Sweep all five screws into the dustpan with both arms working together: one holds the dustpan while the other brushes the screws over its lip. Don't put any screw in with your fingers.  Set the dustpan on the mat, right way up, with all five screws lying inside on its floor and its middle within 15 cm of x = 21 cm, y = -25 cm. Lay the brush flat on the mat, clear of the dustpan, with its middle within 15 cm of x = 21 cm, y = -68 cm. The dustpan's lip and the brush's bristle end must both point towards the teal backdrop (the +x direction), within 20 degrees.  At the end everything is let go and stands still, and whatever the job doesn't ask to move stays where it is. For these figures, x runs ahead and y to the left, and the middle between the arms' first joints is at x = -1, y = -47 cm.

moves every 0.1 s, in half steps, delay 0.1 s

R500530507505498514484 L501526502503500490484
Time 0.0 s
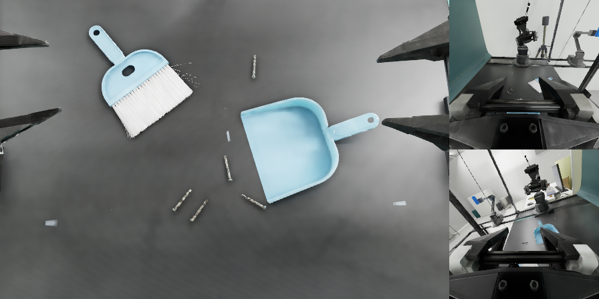C575 R460617298599503516514533407064 L543619295400506496496496600063

R499562516509494528484 L501550502505500484484
R499558516509494526491 L502546503505502484491
R499552518511496529500 L504540505506502485500
R499554526513494535500 L504540505508502484500
R499554533517494540500 L505542506508502481500
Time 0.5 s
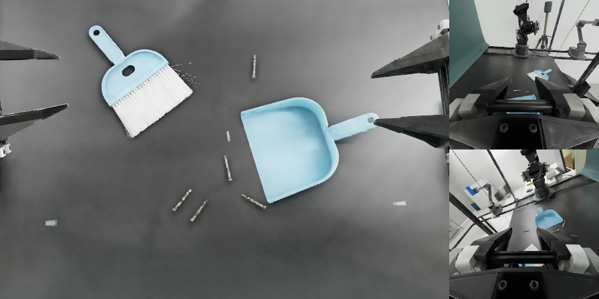C575 R459631303594526521508544410049 L544630296402520498496491600048

R499542536518496541500 L505542506510502480500
R500532537517500540500 L508538507510500480500
R500530537515502541500 L506536508508500481500
R501530539510504540500 L506536508508500481500
R499530538503504540500 L506534508510500480500
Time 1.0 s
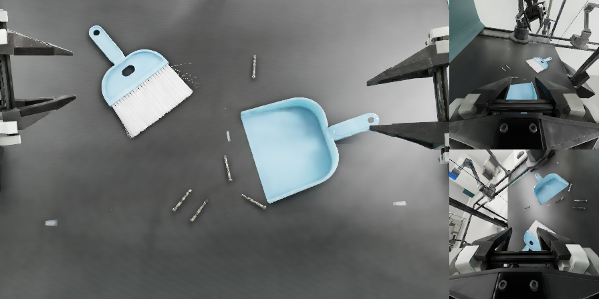C575 R457642310582551525490556418049 L545638297406533499494486599048

R501530539497506540500 L507532510510498480500
R501528539497510540500 L506528508510498480500
R501528539493514538500 L504526509507498480500
R500528540492516536500 L503524510506496481500
R499530538487520532500 L501522512504496482500
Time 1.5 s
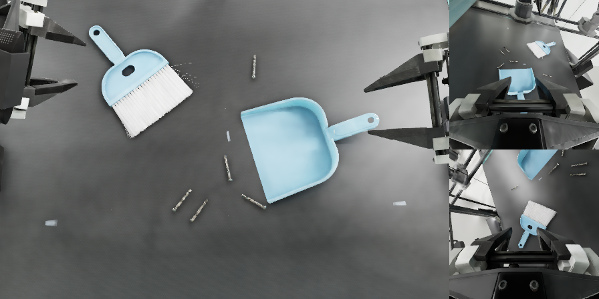C575 R456651318563576516465546418049 L548648299414550501489479597048

R500532540481522529500 L500522510500496480500
R499532538475524523500 L502524509497498480500
R500530540472526519500 L500520507496498481500
R501530539470526513500 L500524507496496481500
R500530537468526507500 L500526507495496479500
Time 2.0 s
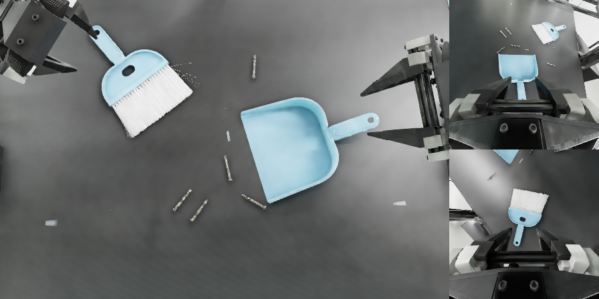C575 R454661326547588489441522422049 L550657300424565498480481596048

R501530534466526498500 L500526510493498480500
R502530533464526492500 L499528508492496479500
R503532530464524489500 L499526508491496482500
R505528526468520487500 L498522507491498484500
R504518519476514488500 L496512505493498490500
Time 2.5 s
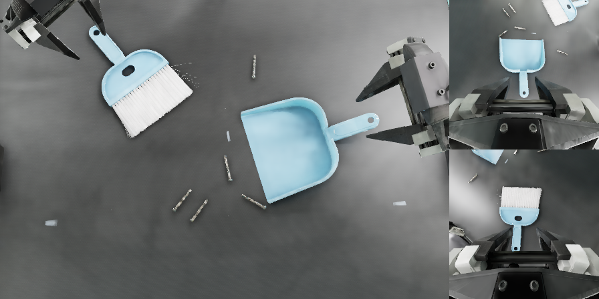C575 R453671333544579457427504432049 L552666302438578492475490596048

R506512511483510490500 L494512502494498492500
R506510505487506492500 L494512502494500492500
R506508505490504493500 L494512502494500492500
R506502505492504493500 L491508502496500495500
R505500506495504494500 L492506503496500495500
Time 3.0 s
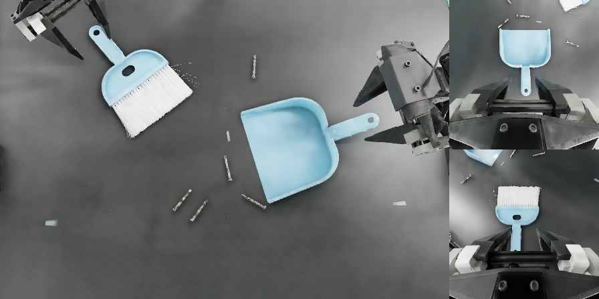C575 R453677334545572446424498435049 L552671302445582488474497597048

R506500505495504494500 L492506503498500497500
R506500505494502495500 L492506503498500497500
R505500504494502495500 L491506502498500497500
R505494504498502494500 L490498503
R505488504 L491494502
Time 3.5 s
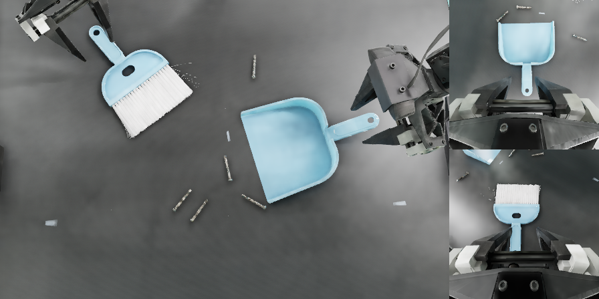C575 R452680335545568442424496436049 L553675302449585486474501597048

R506484501 L490490503
R506484501 L490488503
R506482501 L491488504
R507482502 L492488503
R506484501 L493490500
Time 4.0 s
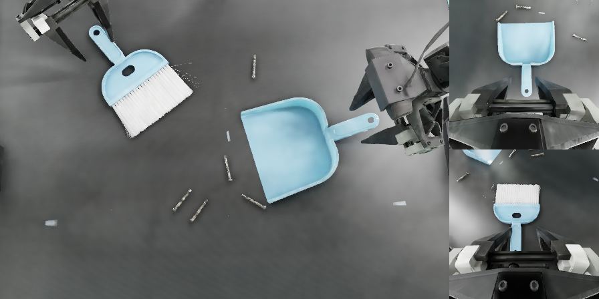C575 R453680335545568442423496436049 L552674302449585486474501597048

R504488502 L496492501
R503492500 L498496501
R503492500 L497496500
hold
hold
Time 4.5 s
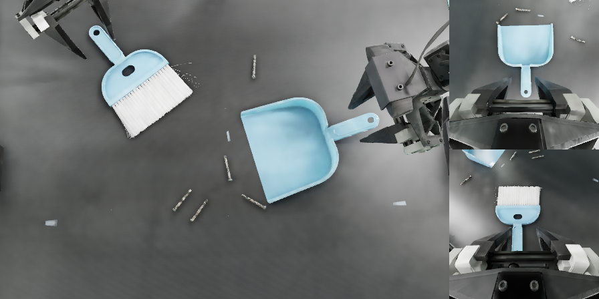C575 R453678335546568443423498436049 L551673302448584486474500597048

hold
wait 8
R502504503 L504504502
R504508505 L508510504
R506510505 L512514509
R505516504 L518518507498504497500
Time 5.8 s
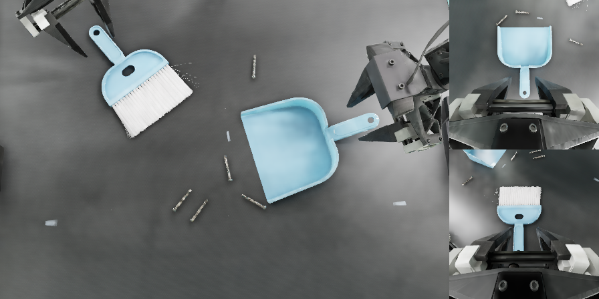C575 R454678336547568443423499436049 L551673303446583486473499596048

R508518504 L521522505498504494500
R508520504 L520526503498504494500
R508520501 L520526503498502494500
R508520501 L520526503496504495500
R507520500 L518528501496504495500
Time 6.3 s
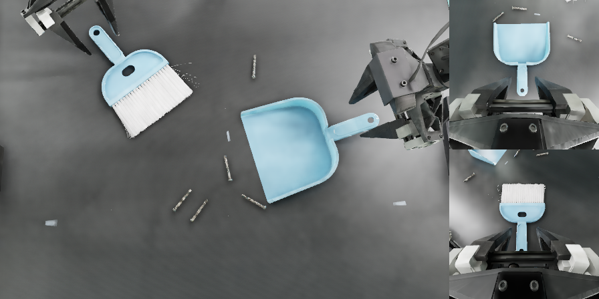C575 R455680338547568444424499435049 L553676305446583487475499597048

R507520500 L517530500496504495500
R508520497 L516530498498502494500
R506522498 L516528498498502494500
R506522495 L515528496496502495500
R504522495498504501500 L515530496496502495500
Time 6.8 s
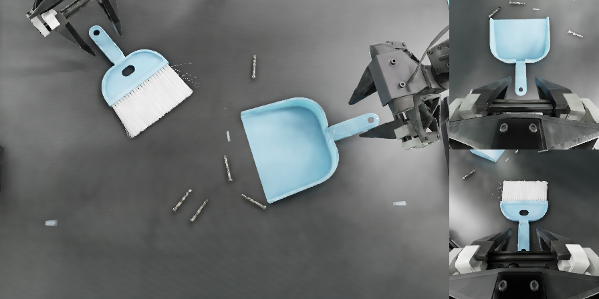C575 R456683339547568444424499435049 L553679306446583488475498597048

R502522493 L516532495495502494500
R504522495 L515530494495502494500
R502524493 L514522495496502495500
R502524493 L514518495496502495500
R502524493 L514514495496502495500
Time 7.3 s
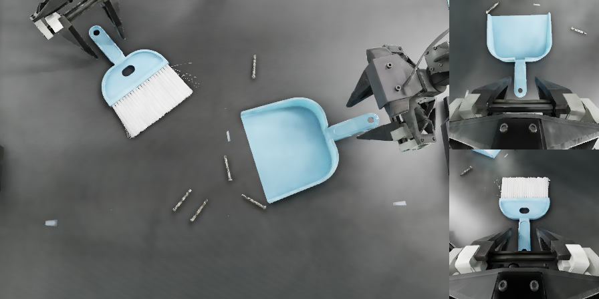C575 R456685339547568443423499436049 L553681306446583488476498597048

R501524492 L515514494496502495500
R502524493 L517514492498500494500
R501524492 L515512494498500494500
R500500500500500500500 L500500500500500500500
R500500500 L500500500
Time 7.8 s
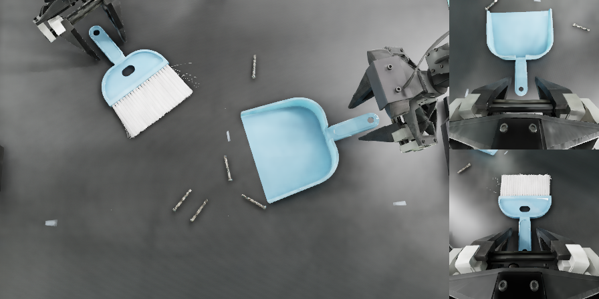C575 R456687339547568443424499436049 L554682306447584488476499597048

hold
hold
hold
hold
R499502496498502501490 L506504498499500496490
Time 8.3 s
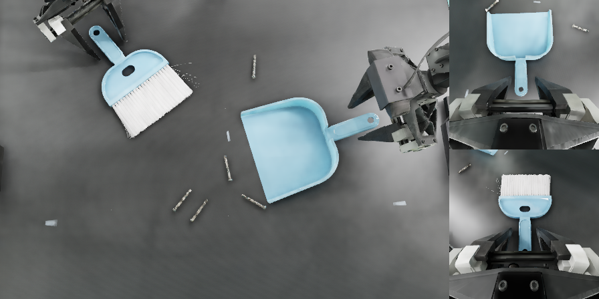C575 R456687339547568443424499436049 L554682306446583488476499597048

R501500492498502501490 L509506496497500492490
R501500492500504503460 L506506498496500495460
R502500493498502501460 L502502499499500498460
R501500494500502500474 L498500501500502500475
R502500496500502500477 L499498498500500500476
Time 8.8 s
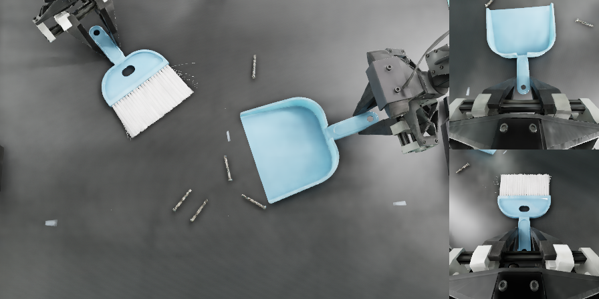C575 R456687339546568443423498436024 L555683305448585487477501597024

R502500496500502500477 L499498498500500500476
R502500493498502501477 L499498498500500500476
R500472487504498505490 L497484500503500508490
R499444478508494511490 L498470501505498514490
R494428472511490514490 L497460500508498517490
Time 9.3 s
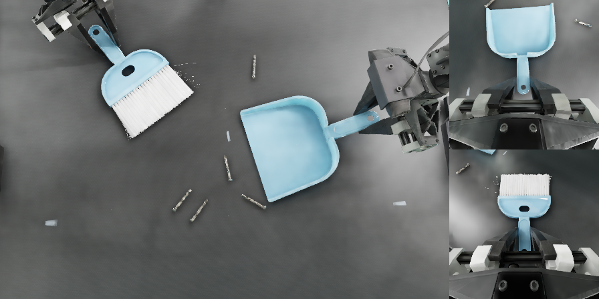C575 R456683337544571445424497435024 L555681306446583488477499597024

R490430463510486520490 L499466498506498515490
R485436456507480527490 L502476499504498512490
R488460467504486519490 L502488499502500506490
R487468465505486521490 L500492500
R482470459505478526490 L502496499501498502490
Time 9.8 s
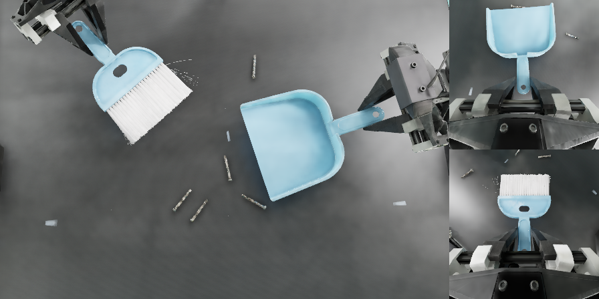C575 R454670330538581454434489426024 L555677305440579490476494597024

R485464449509474528490 L502496499
R485466446509474528490 L500496497500498500490
R483470448510472527490
R482474449511470524490 L502498499500496500490
R481480447512470523490
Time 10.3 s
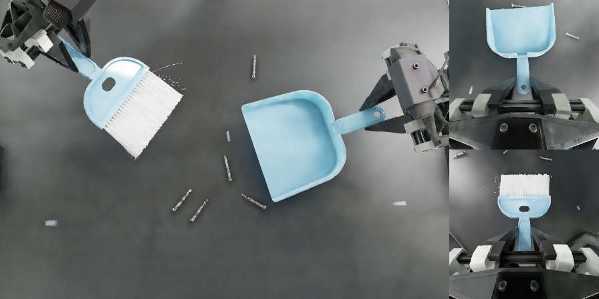C575 R451661318527591470458482411024 L556677305441580489474494596024

R482484446513468520490
R483490443516468518490 L500496500500498500490
R483492443516468515490 L500496500
R480498440517466512490 L500498500500496500490
R481502437516466511490 L500496500
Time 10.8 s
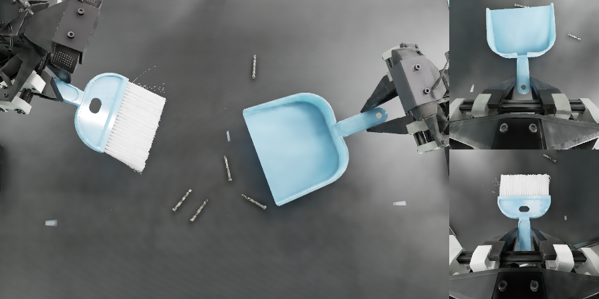C575 R448657306521597486484489402024 L556676305441580488472494596024

R482510432518468507490 L500496500500494500490
R479514428518470504490 L500496500502494499490
R486514451513482500490
R487514452512484496490 L498496501501496502490
R486518448511478492490 L497494500
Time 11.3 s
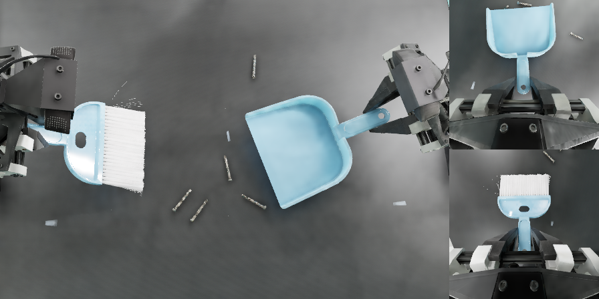C575 R444658293521598501509499400024 L557677304442580487470494595024

R486518441513484490490 L497496500501496502490
R485524436509488488490 L499496498
R485528436508488487490 L499496498500496500490
R484530432507488482490 L502498499502494499490
R491524454507496490490 L500498500
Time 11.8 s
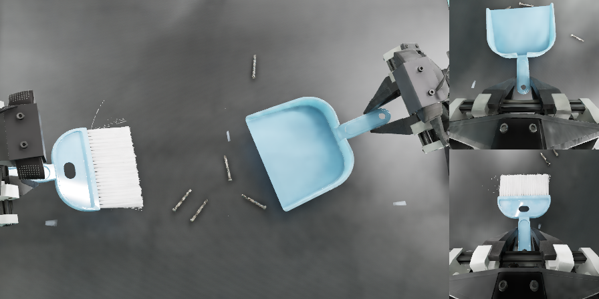C575 R440661278531595510525502403024 L557676304442580486467494594024

R491528454504498489490
R491534454503490488490 L497496500500496500490
R487538442503494488490 L497498500
R489532456506500491490 L498500501499496498490
R493532468507500492490 L500508503498496494490
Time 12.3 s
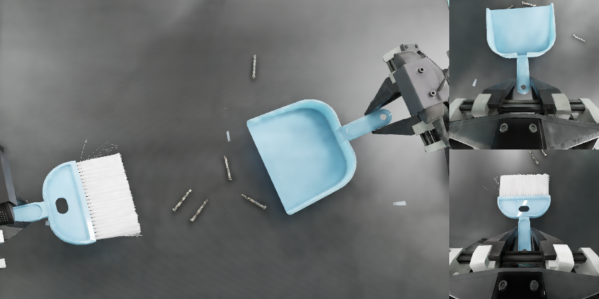C575 R437665266541591511531498405024 L558676304443581484465494594024

R497532475508498494490 L500514500497496492490
R495530479509500496490 L502516499497498492490
R496526485508500497490 L502516499497498492490
R499524488508500497490 L500512500498498494490
R501522492508500497490 L500510500498498494490
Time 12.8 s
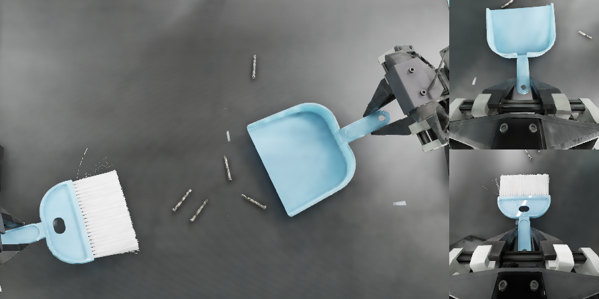C575 R436668260545588513535497406024 L558679304448583482464498593024

R500522493509500498490 L500508500
R500520493506500498490 L502510499498498494490
R498520494507500500490 L500510500
R499518496507502500490 L500506500
R501514502507502500490 L500504500
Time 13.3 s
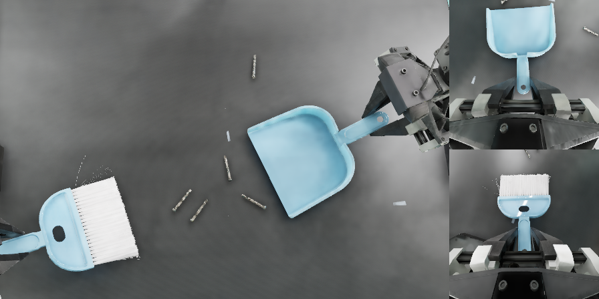C575 R435670258546588514536497407024 L558681304450584481463500593024

R502512503507502500490
R502510506507502500490
R502512506507502500490
R504510505506502501490
R502508506
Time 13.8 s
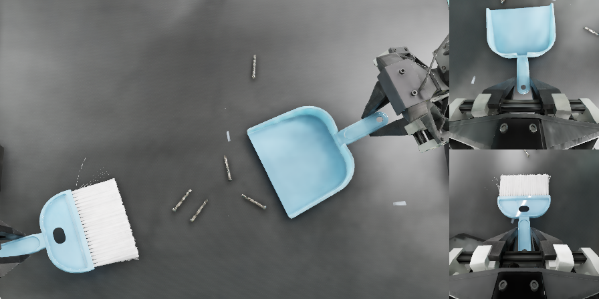C575 R435671258546587515535498406024 L558681304450585480463500593024

R501506504
R501504504
hold
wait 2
R507488502499500508490 L500500500501500494490
R510478503498502517490 L500502500502500489490
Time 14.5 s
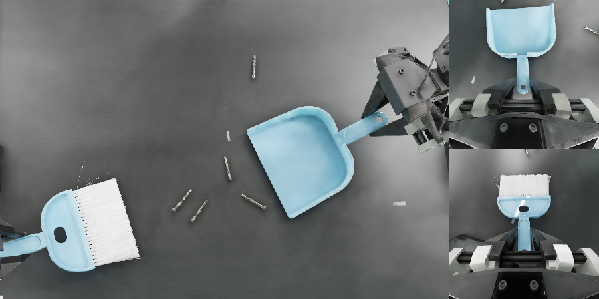C575 R435672259544588516533501406024 L558681304451585481464500593024

R516466498494498522490 L500502497504498485490
R517460492491498522490 L501502494504496485490
R526484495492498513490 L502502496504494489490
R536510501492496503490 L500502497504496495490
R552524506493496500490 L502504496
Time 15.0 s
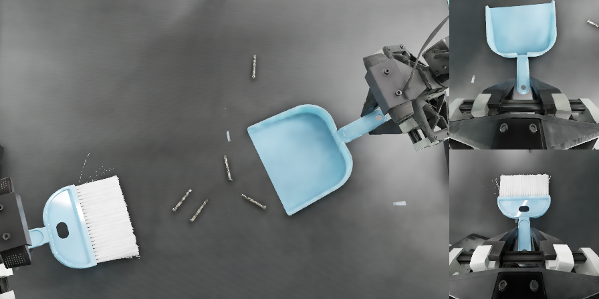C575 R439670260531594515533504406024 L558681305458589483464502593024

R561528515495496504490 L501502494
R566516518495496506490 L501502494
R569502516492496509490 L501502494
R571494515493494508490
R574492515494494505490
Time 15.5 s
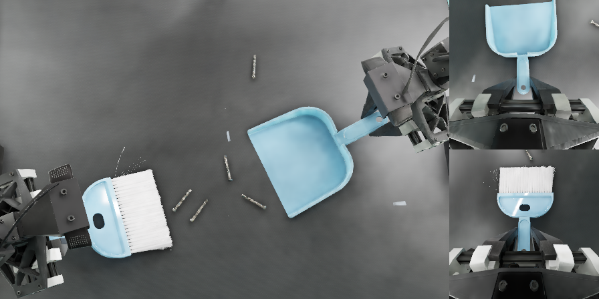C575 R451675265524596513533504406024 L558681304459590482463502593024

R576492516494496502490
R579490516494496499490
R579490516495496496490
R580490513495498496490
R577494513497498492490 L503500500500500497490
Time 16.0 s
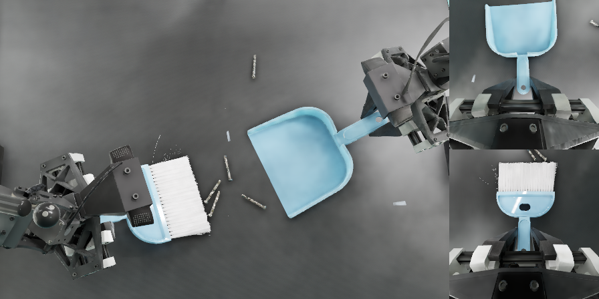C575 R465676270520597512534504406024 L558681304459590482463502593024

R577498513500498490490
R577498513500498487490
R578498514503500488490 L498498501502500496490
R572496514502500489490
R568494512502498489490
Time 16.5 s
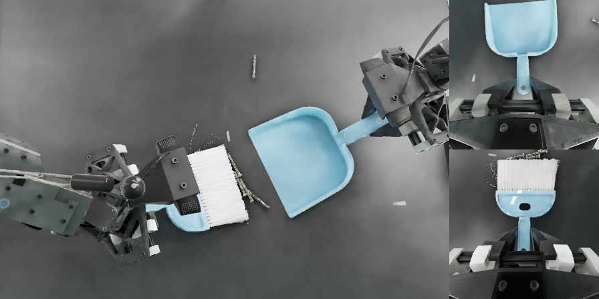C575 R478679274523596515535506406024 L559681304461591483464502593024

R565492514499498496490 L498500501503498498490
R565486514496498501490
R566484518492496503490 L500502500502500496490
R563484518492496506490
R571478525494496502490 L496498501
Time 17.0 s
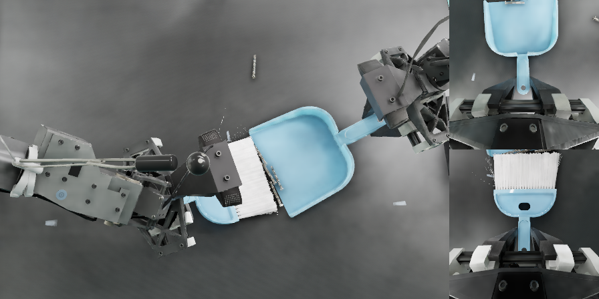C575 R489681277518598513534506406024 L559682304463592484463502593024

R573476528496496498490 L496496501
R565478521495496496490
R566478518496498495490
R540468507495496494490
R512460496497498492490
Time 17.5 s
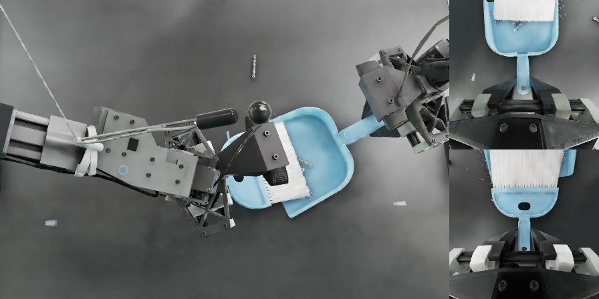C575 R500681282514598512535506407024 L558682304463592484463501593024

R480450480497498492490
R455442469497498492490
R444438462498498491490
R462450469498500491490
R469456471498502491490
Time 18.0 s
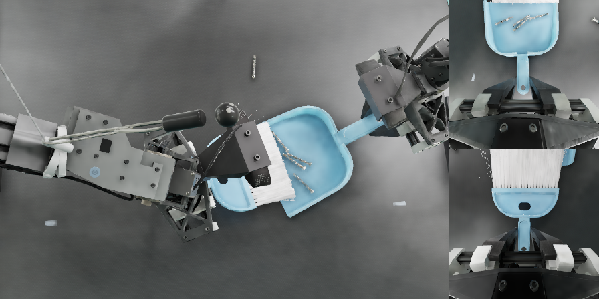C575 R491676279514598512536507407024 L558681304463592484463501593024

R468462474497500492490
R471462471496500491490
R475464473497502492490
R481468477497502492490
R485470479497500492490
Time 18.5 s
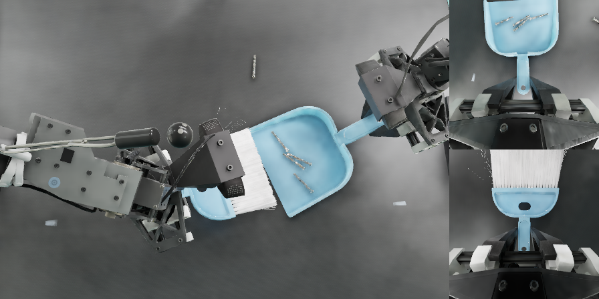C575 R484673276514598512536507407024 L558681304463592484463501593024

R488472481497500492490
R488472481497500492490
R488472481497502492490
R488472481497500492490
R492474483497500492490
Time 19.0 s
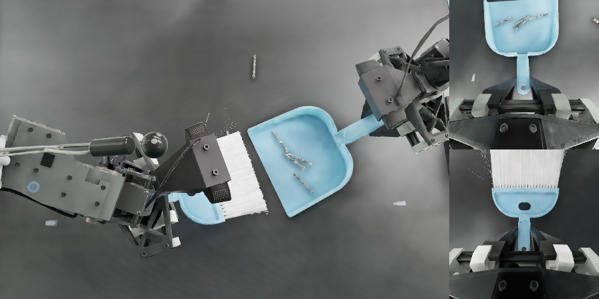C575 R480672275514598512536506407024 L558681304463592484463501593024

R498478487498500494490
R503478488498500494490
R504478489497500492490
R504478489497502492490
R506478488497502492490
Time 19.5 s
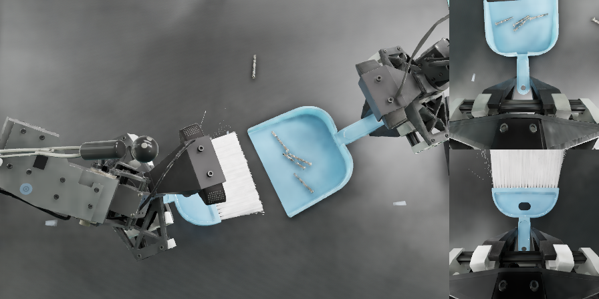C575 R480671274515598512536506407024 L558681304463592484463501593024

R503484490
R502490493
R502494496
R502496499
hold
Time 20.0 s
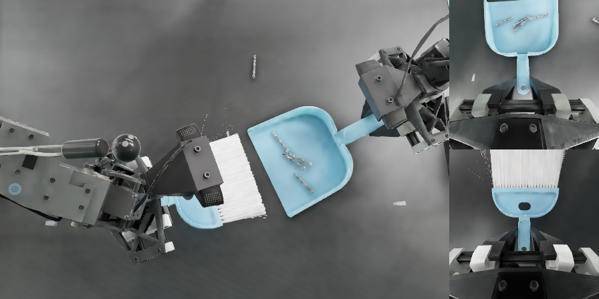C575 R480669273517598511536504407024 L558681304463592484463501593024

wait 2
R494504519501502504490 L501480512494504512490
R488508541503506508490 L503458525489508526490
R483508568503506510490 L507464540489516523490
R480504587503506510490 L507482547492520516490
R475504591502506513490 L508494544494516509490
R472502590501506512490 L509498546496516505490
